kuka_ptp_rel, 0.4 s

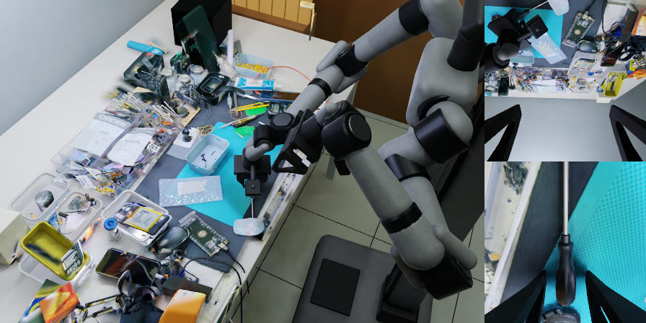R joints -38 3 -73 -85 -41 50 -77, 400 106 14, 0 1 -100, 92 38 0, 39. L joints 50 81 114 -138 23 -67 -92, 276 256 348, 57 2 -82, -1 100 1, 89. Camera 117 905 1068, 24 -62 -75, -93 -37 1

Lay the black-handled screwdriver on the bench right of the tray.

R: PTP_REL {A1 0.11, A2 0.10, A3 0.04, A4 -0.38, A5 0.00, A6 0.50, A7 0.36}
R: GRIP(20.7)
